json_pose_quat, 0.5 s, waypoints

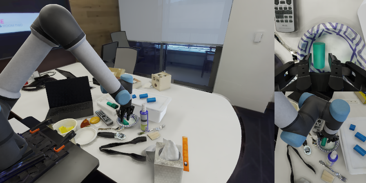R 561 -154 45, -14 4 -99, 93 -33 -14, 38. Camera -47 -660 653, 74 49 -46, 53 -85 -4
{"arm": {"position": [0.561, -0.154, 0.045], "rotation": [0.057, -0.814, -0.577, 0.044], "gripper": 0.038}}

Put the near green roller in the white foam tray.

{"arm": {"position": [0.559, -0.154, 0.031], "rotation": [0.058, -0.814, -0.577, 0.045]}}
